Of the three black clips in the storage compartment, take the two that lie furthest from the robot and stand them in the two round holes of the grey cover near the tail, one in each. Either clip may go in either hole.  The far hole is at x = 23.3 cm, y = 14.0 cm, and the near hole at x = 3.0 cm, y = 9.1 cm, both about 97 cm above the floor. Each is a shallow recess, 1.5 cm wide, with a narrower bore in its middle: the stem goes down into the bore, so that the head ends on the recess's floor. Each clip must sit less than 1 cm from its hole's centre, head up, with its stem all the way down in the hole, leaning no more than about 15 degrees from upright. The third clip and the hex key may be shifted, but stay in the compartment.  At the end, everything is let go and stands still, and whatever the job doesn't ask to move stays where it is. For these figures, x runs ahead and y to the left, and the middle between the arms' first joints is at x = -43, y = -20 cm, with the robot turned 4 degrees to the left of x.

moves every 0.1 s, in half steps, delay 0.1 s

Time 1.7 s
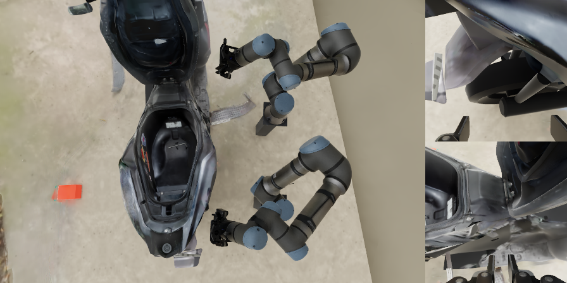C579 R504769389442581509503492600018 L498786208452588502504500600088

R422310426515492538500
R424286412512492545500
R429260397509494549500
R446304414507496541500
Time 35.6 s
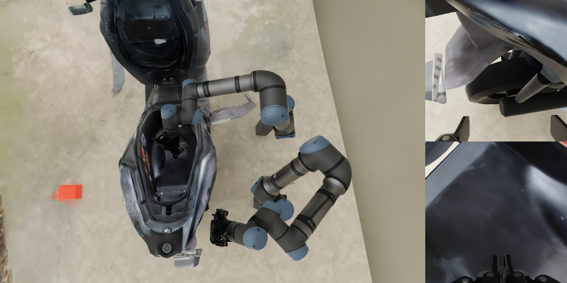C579 R449830289499577436420537546009 L498786208452588502504500600087

R560262414435466544492
R550310435447474536492
R556288437442474541492
R561282445442476542492
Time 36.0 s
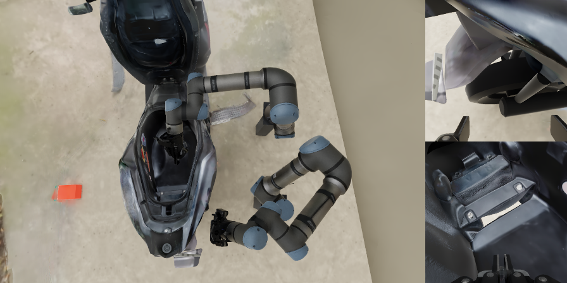C579 R455804279498558419409533526009 L498786208452588502504500600087

R566274450441478545492
R566280458443482544492
R558308470450486539492
R545356480463490531492
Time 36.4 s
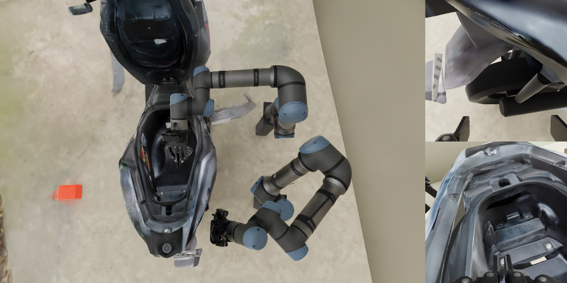C579 R462778273498537407403520510009 L498786208452588502504500600087

R531408489475494521492
R517448495486496511492
R508474499493498505492
R504490499
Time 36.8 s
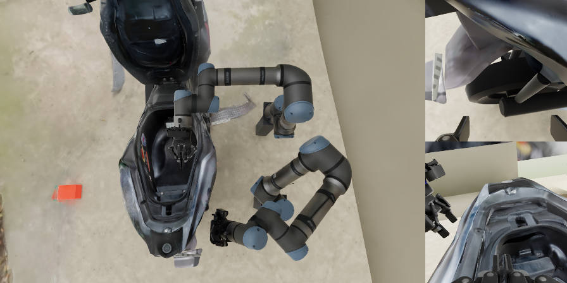C579 R467764271498525403401511505009 L498786208452588502504500600087

R502494500
hold
hold
hold
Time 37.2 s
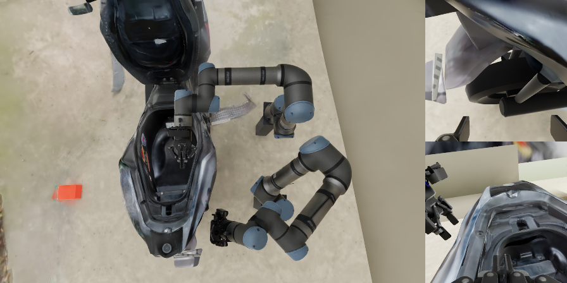C579 R467763271498524403401510505009 L498786208452588502504500600087

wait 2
R499502492
R498500474502492502492
R499500445503482506492
R503500412503470508492
R512502384504460511492
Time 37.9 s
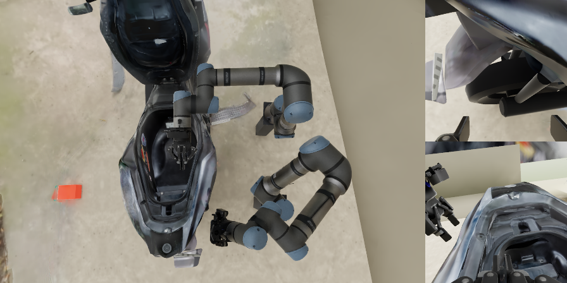C579 R467762268500524403400509502009 L498786208452588502504500600087

R527504361504454513492
R539506353504450513492
R552508355502450512492
R555510373502454510492
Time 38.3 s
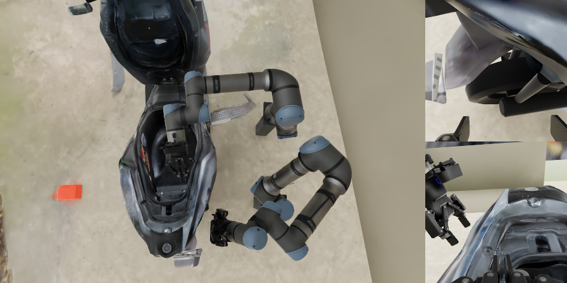C579 R469762253516526405401504484009 L498786208452588502504500600087

R548510400499464508492
R535510433499476506492
R522508462501486504492
R511506480500492502492
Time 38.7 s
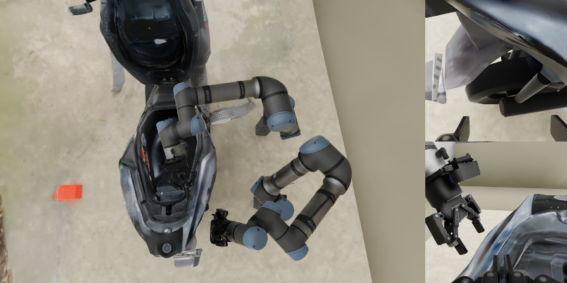C579 R475762240530527408405500469009 L498786208452588502504500600087

R504506489
R501506496
R501506496
R500506498
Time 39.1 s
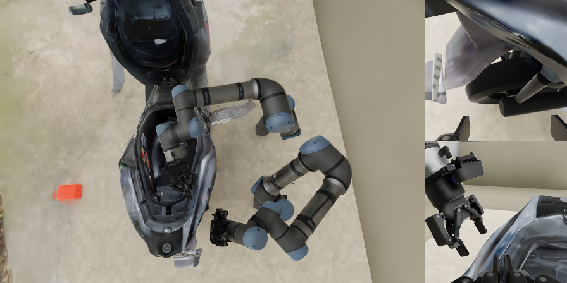C579 R476763239532527409406499467009 L498786208452588502504500600087

hold
hold
hold
hold
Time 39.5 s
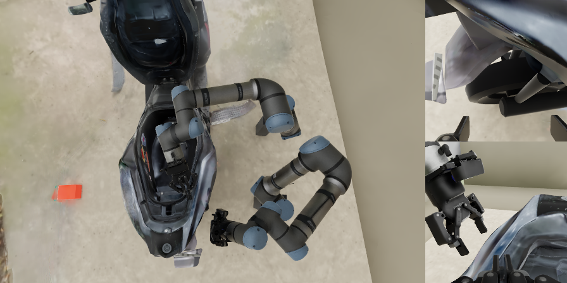C579 R476763238532527409406500466009 L498786208452588502504500600087

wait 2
R500506500
R502524500
R502532500
R502528502
R502518502
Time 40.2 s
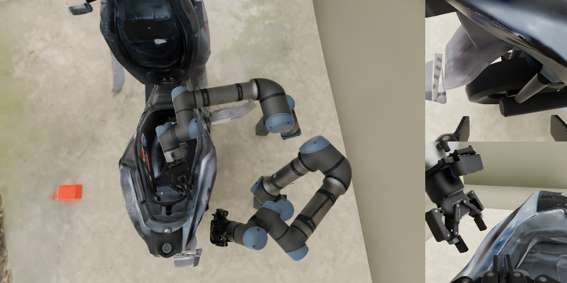C579 R476766238532527409406500467009 L498786208452588502504500600087

R502508502
hold
hold
hold
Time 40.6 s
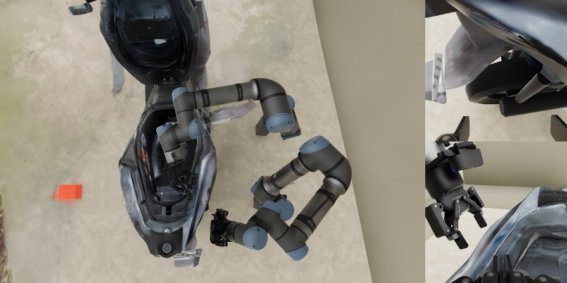C579 R476768238532527409406500467009 L498786208452588502504500600087

hold
hold
R500498500500500500514
R500498500500500500505
R500498500500500500505
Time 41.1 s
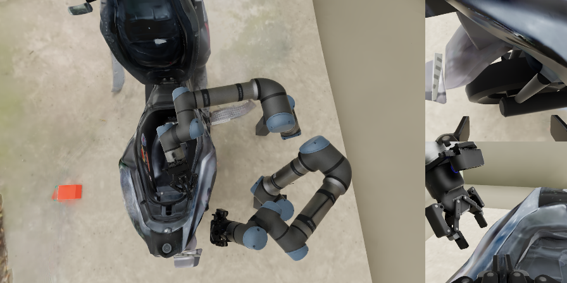C579 R476767238532527409406500467009 L498786208452588502504500600087

R500498500500500500505
R500498500500500500495
hold
R500492500
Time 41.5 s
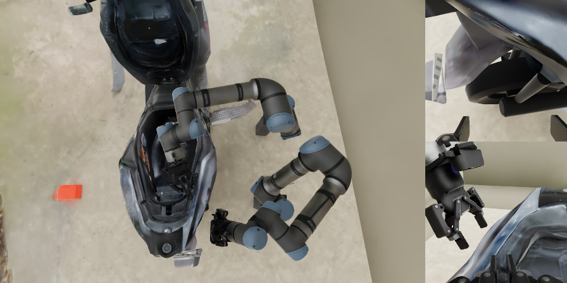C579 R476767238532527409406500467013 L498786208452588502504500600087

R500484498
R499476504500500500506
R499470508500500500506
R497478509500500498506
